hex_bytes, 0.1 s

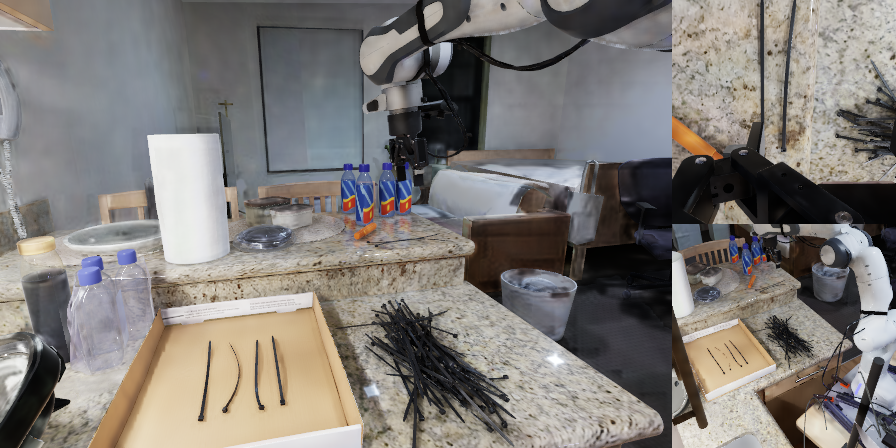R 172 118 856, 12 99 3, 25 0 -97, 85. Camera 394, -1 24 97, 100 2 0

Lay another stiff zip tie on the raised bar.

7F77FD801800800800000
